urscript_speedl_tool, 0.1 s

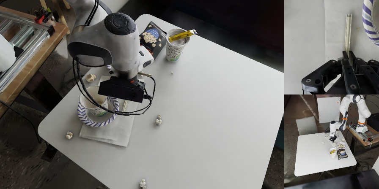R -49 631 331, -1 100 1, -98 -1 21, 9. Camera 653, 1 89 46, 100 -1 0

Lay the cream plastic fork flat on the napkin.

speedl(in_tool([0.004, 0.002, -0.003, 0.00, 0.00, 0.00]), a=5)
rq_move(255)
